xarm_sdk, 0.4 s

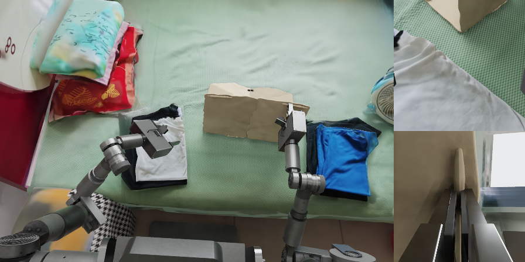R 597 -357 278, 99 -8 -12, 11 -8 99, 2. L 500 98 180, 47 -53 -70, -75 -66 0, 80. Camera 42 -40 1194, 43 3 -90, 6 -100 -1
right.set_servo_cartesian([596.9, -356.7, 278.5, 96.8, -3.9, 84.9])
right.set_gripper_position(26)
left.set_servo_cartesian([499.9, 98.0, 180.1, 179.9, -45.3, -48.6])
left.set_gripper_position(850)

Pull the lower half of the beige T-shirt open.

right.set_servo_cartesian([576.0, -355.7, 274.9, 93.8, -3.8, 85.1])
right.set_gripper_position(0)
left.set_servo_cartesian([500.1, 98.1, 180.1, 179.9, -45.3, -48.6])
